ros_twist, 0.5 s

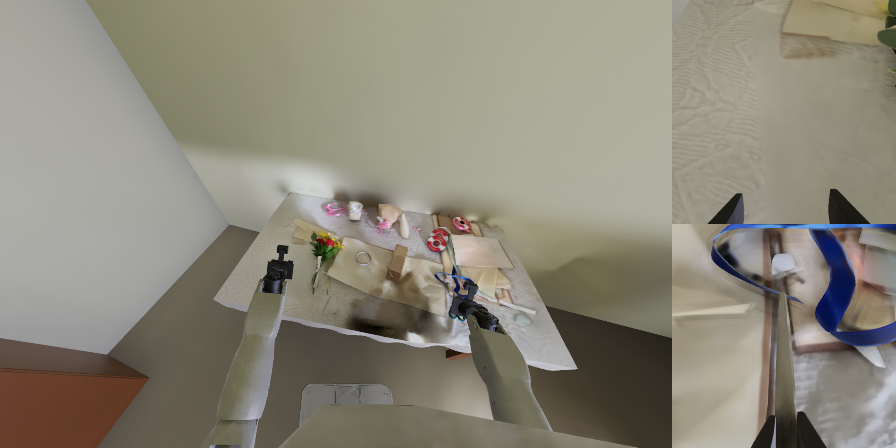R 452 -465 68, 61 -18 -77, -29 -96 0, 10. L 585 295 160, 76 10 -64, -2 -99 -17, 42. Base. Camera 158 60 909, 66 0 -75, 1 -100 0

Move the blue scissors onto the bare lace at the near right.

right_twist: {linear: {x: -0.103, y: -0.107, z: -0.005}, angular: {x: -0.01, y: -0.01, z: -0.06}}
right_gripper: {position: 0.000}
left_twist: {linear: {x: 0.000, y: 0.000, z: 0.000}, angular: {x: 0.00, y: 0.00, z: 0.00}}
left_gripper: {position: 0.027}
cmd_vel: {linear: {x: 0.000, y: 0.000}, angular: {z: 0.000}}
